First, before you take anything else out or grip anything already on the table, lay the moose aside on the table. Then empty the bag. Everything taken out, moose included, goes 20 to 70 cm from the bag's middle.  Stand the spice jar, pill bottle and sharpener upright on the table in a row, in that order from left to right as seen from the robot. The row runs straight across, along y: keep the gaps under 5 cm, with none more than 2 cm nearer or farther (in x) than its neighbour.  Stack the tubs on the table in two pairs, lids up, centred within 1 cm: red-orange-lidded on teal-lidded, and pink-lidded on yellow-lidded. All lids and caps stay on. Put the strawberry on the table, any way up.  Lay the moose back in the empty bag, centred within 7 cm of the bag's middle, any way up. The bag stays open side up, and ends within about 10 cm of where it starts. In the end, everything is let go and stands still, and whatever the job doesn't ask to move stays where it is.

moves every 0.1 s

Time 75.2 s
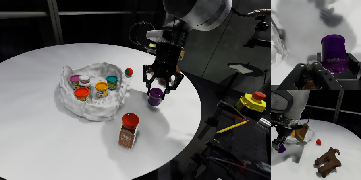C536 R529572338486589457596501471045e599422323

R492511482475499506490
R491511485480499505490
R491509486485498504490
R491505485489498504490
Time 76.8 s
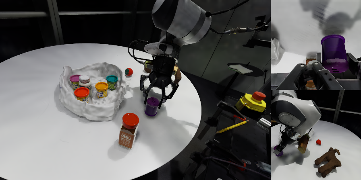C536 R528579334482577439596500471045e595431336

R504496495
R503496497
R502496499
R501496500
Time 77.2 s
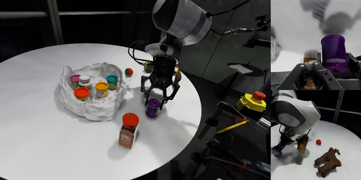C536 R529579333482576438596499472045e595431336

R501497501
R500497501
R500498501
hold
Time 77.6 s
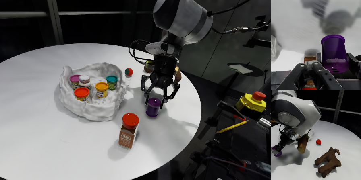C536 R529578333482576438596500472045e595430335

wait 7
R498507500
R497513501
R498517500
R499521501
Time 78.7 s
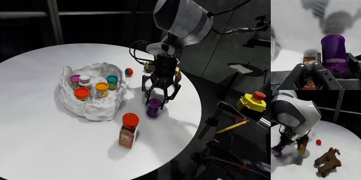C536 R529579333482576438596500472045e595431336

R499520501
R498518503
R496515504e498510513
R495512504e500509513
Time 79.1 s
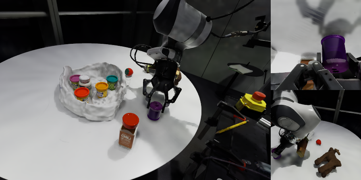C536 R531582332482575437596499472045e594432337

R495510505502500500529
R496509505502500500529
R497509505502499499529
R497510504503499499520
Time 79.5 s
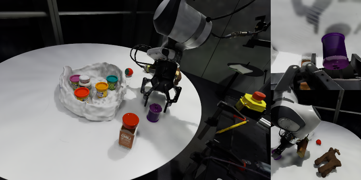C536 R530582332482576437596500472067e595433338

R497509503502500499511
R496506502
R497503502
R498501502
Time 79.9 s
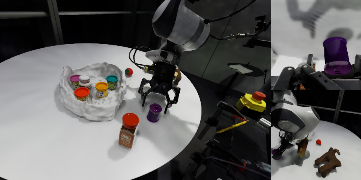C536 R530584333482576438596500472074e594434340

hold
hold
hold
hold
